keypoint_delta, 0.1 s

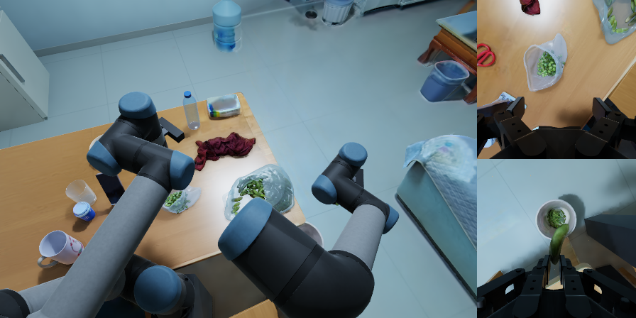R 334 923 434, 0 100 0, -22 0 -97, 13. L -240 728 431, -2 100 -2, 77 0 -64, 85. Camera 1027, 0 84 55, 100 0 0

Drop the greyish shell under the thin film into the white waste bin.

R498498499501501510497501491 L500500500
